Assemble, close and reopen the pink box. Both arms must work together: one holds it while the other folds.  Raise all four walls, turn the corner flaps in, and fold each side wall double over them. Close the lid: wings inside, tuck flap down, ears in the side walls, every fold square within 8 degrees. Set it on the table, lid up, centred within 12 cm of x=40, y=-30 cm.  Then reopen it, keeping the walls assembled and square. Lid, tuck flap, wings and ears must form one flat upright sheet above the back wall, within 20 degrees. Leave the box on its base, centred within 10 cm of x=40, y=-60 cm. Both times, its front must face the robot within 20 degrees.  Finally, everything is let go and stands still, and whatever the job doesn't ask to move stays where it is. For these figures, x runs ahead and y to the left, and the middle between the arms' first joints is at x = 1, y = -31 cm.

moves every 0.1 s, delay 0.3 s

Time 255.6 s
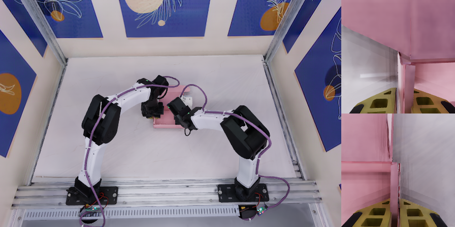C560 R516736383502580560600498499005 L480736380504600505600496500009

L501497501500501502495
L501497500
hold
L502501500
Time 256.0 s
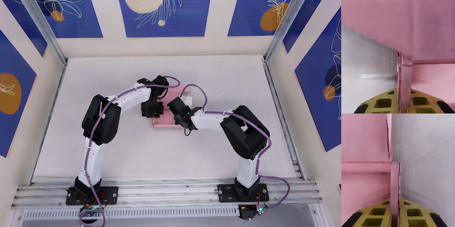C560 R516736383502580560600498500005 L479736380502600506600498500006

L502501499
L502502499
R502501498 L502503499
R502501498 L503503499
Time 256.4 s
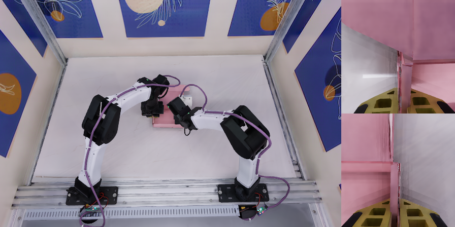C560 R516736384501580561600499500005 L479735380501600506600499500006

R502501498 L502503499
R502501499 L502503499
R502501499 L502504499
R501501498 L502503499
R501501498 L501503499
